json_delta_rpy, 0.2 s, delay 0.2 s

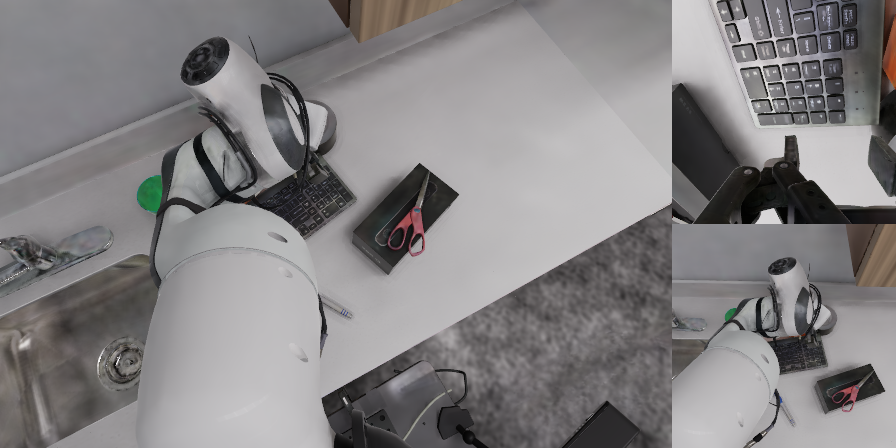R 631 -265 95, -7 -33 -94, 100 -2 -6, 52. Camera 302 -132 776, 28 -15 -95, -48 -88 0

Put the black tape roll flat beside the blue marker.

{"arm": {"position": {"x": 11.9, "y": -11.0, "z": 2.1}, "rotation": {"roll": 1.3, "pitch": -0.6, "yaw": 3.2}}}
